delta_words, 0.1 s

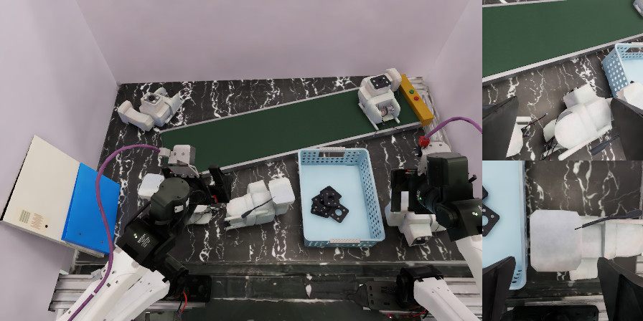R 380 780 362, 9 75 66, 100 -8 -3, 84. L -110 737 410, 31 28 91, 92 -31 -22, 92. Camera 968, -4 85 52, 100 5 0

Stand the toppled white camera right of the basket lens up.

R right 1 down 1 away 1 tipaway 0 close 1 L tipaway 0
